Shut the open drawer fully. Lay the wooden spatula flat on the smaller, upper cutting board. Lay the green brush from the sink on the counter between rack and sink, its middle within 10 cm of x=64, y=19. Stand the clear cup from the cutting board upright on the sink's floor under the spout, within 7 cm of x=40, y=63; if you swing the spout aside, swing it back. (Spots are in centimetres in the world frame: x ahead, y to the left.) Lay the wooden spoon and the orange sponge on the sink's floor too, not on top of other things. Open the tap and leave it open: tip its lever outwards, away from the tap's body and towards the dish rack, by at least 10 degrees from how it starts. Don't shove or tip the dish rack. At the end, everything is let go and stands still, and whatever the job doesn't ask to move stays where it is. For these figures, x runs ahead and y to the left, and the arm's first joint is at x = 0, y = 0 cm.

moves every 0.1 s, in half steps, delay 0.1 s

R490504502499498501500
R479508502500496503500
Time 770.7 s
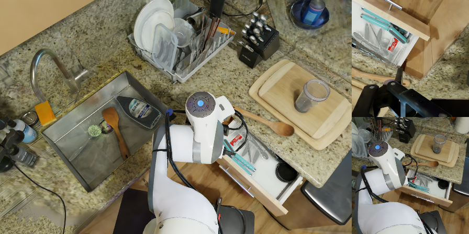C563 R531715346517596522406510532089e498623218

R451516506499492507500
R425524509499488510500
R413528511498486511500
R408532513496484510500
R407534514496484510500
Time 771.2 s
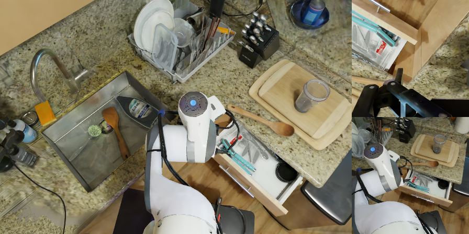C563 R521718347512597521404506526089e500622219

R408534515496486510500
R407532517496488510500
R406532518495488509500
R404528520495490509500
R403526521495492506500
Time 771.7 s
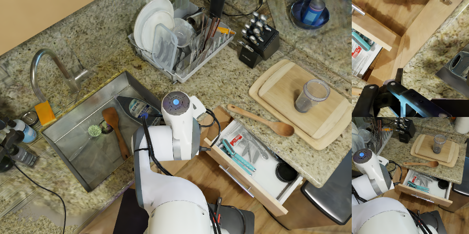C563 R504725349505598519401502516089e503620224

R400524524495494506500
R402522526495496506500
R400522524493498504500
R400522524494498503500
R399522523
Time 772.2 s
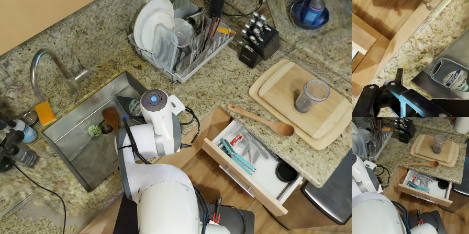C563 R487729351502599516401500511089e503617233

R397522521496500504500
R396522517
R399522517497500503500
R397522516
R396522514
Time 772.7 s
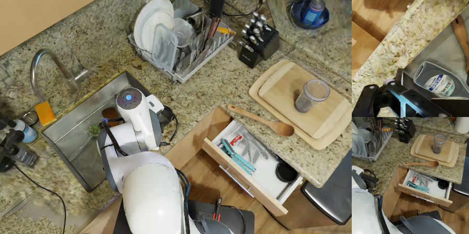C563 R470734352501599514400500510089e501616243

R399520514
R400520513497502500500
R400520513
R401520511
R401520511
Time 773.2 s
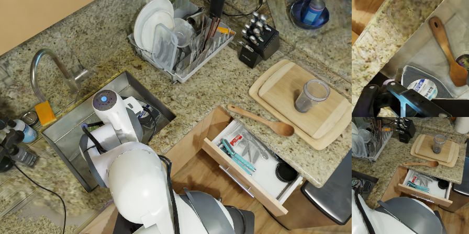C563 R451738352501599513400500510089e499616252

R400520510
R400520510
R397520507
R398520506
R404518506501502501500
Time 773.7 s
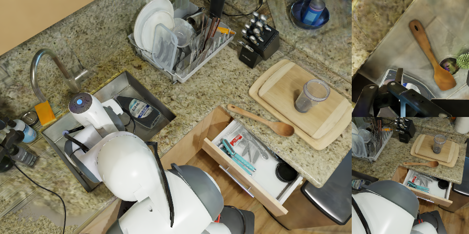C563 R434741352501599513400500510089e496617263

R425514506
R437510506
R448508506
R453506506
R458504504
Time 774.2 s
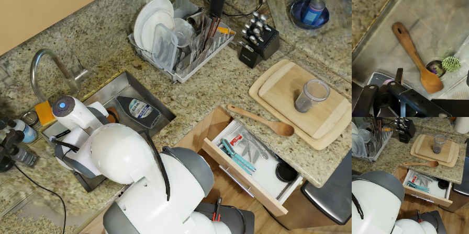C563 R421744351500599513401499510089e494619271

R465502502
R475502504
R477500503
R479500502
R479500502501502496500
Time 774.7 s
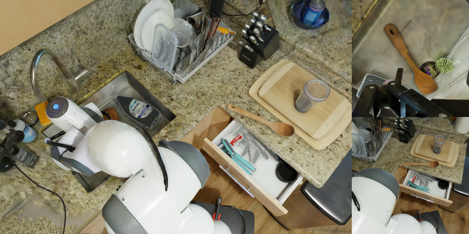C563 R416745351499599513401498510089e492620275

R477500501
R484498502
R490498502
R497496503
R500496503
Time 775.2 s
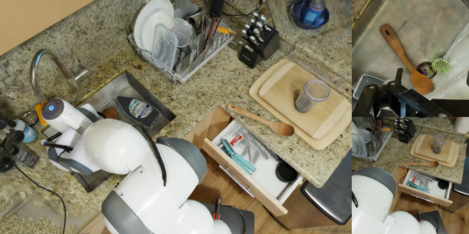C563 R413746351499599513401498510089e492621277

R500496503
R500496503
R500496503
hold
hold
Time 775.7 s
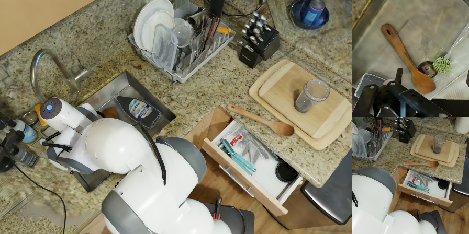C563 R413745351501599514401500511089e491621277

hold
hold
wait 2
R494508503500502500500
R490516507499504501500
R474538519496512504500
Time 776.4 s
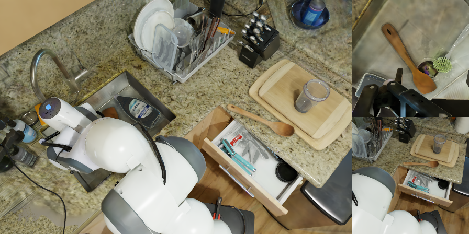C563 R413746351502599514401500511089e491622278

R460556531493520507500
R453568538493522510500
R445578544493524510500
R441582548495526511500
R436582550496528510500
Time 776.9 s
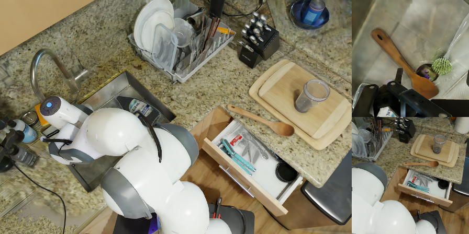C563 R407755355501599510403498524088e488628289

R435582549497528509493
R435582549499528510493
R435582549500526508495
R439584547502526507477
R442586547502526507477
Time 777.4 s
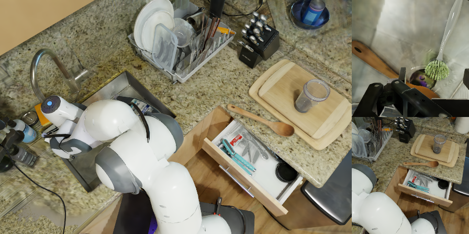C563 R398769362500600508409496541080e480639301

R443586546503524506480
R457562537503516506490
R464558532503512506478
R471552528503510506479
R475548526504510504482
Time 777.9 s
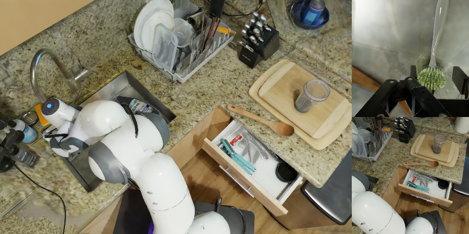C563 R391783367500600508415496552051e472651308

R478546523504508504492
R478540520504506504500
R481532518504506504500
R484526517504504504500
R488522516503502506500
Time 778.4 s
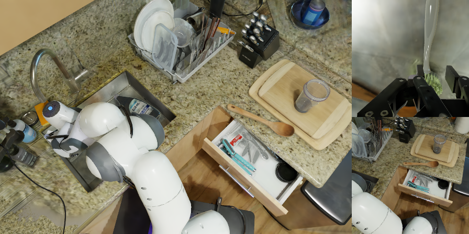C563 R389790369500600508417496556037e469657310

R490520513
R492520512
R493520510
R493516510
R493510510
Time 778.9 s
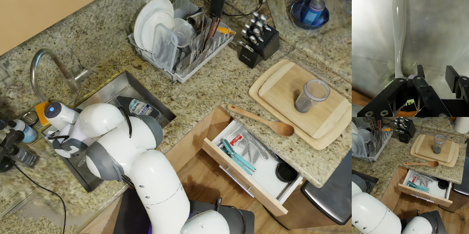C563 R388794370500600508418495557037e468660311

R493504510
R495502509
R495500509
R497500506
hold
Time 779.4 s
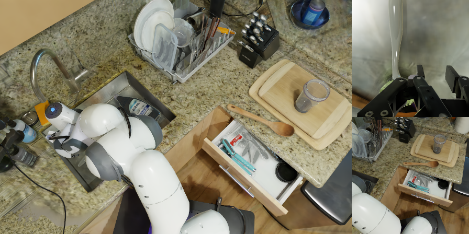C563 R387794371499600509418494557037e467661312

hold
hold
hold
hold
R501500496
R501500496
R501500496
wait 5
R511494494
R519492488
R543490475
